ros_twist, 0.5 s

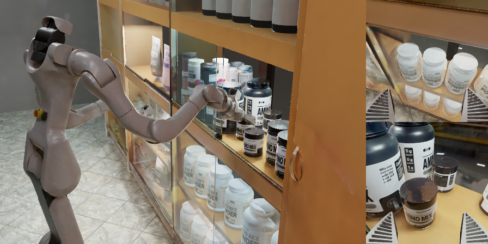R 624 -265 128, 80 23 -55, 28 -96 -1, 110. L 514 223 -69, 74 0 -67, 0 -100 0, 119. Base. Camera -851 -1485 813, 63 70 -34, 74 -67 0

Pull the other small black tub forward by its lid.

right_twist: {linear: {x: 0.011, y: 0.031, z: -0.012}, angular: {x: 0.01, y: 0.00, z: 0.02}}
right_gripper: {position: 0.111}
left_twist: {linear: {x: 0.000, y: 0.000, z: 0.000}, angular: {x: 0.00, y: 0.00, z: 0.00}}
left_gripper: {position: 0.119}
cmd_vel: {linear: {x: 0.000, y: 0.000}, angular: {z: 0.000}}
